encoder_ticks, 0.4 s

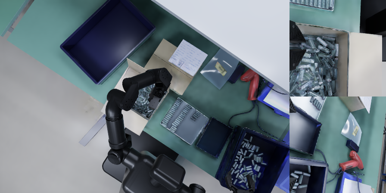R joints 27 -20 -76 -154 0 74 96, 260 -445 290, 74 32 -59, 39 -92 0, 108. L joints 49 149 24 -91 17 -57 -52, 327 220 174, -33 -6 -94, -7 100 -4, 13. Camera 274 252 1513, 4 3 -100, 55 -83 0
2350,1817,1179,292,2047,2884,3145,108,2602,3739,2323,1010,2243,1398,1455,13

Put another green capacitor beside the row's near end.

2350,1817,1179,292,2047,2884,3145,108,2548,3779,2309,843,2442,1737,1561,6
